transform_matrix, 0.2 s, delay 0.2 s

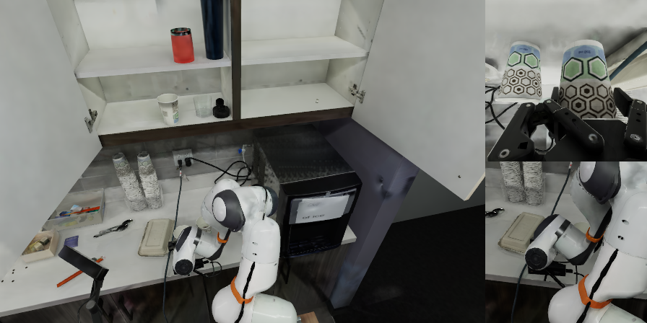R 528 225 111, 83 4 -56, -4 100 0, 78. Camera -355 110 1235, 78 -16 -60, -21 -98 0
matrix: -0.556 -0.045 0.830 0.528 -0.024 0.999 0.038 0.225 -0.831 0.001 -0.557 0.111; gripper: 0.078

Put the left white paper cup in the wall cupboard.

matrix: -0.582 0.145 0.801 0.576 0.052 0.989 -0.141 0.209 -0.812 -0.040 -0.583 0.188
